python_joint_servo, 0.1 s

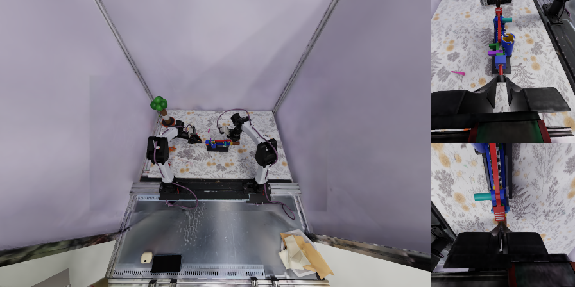R joints 22 109 94 -67 -18 -60, 341 -140 121, 3 34 -94, 99 -10 0, 0. L joints -5 108 72 -43 71 78, 346 127 110, -3 -95 -33, -100 3 0, 21. Camera -175 -4 972, 50 0 -87, 1 -100 0
right.servo_j([0.391, 1.897, 1.644, -1.166, -0.312, -1.050])
right.gripper.move(0.000)
left.servo_j([-0.094, 1.893, 1.263, -0.750, 1.232, 1.359])
left.gripper.move(0.021)

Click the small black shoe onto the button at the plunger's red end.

left.servo_j([-0.093, 1.894, 1.258, -0.748, 1.206, 1.351])
left.gripper.move(0.000)
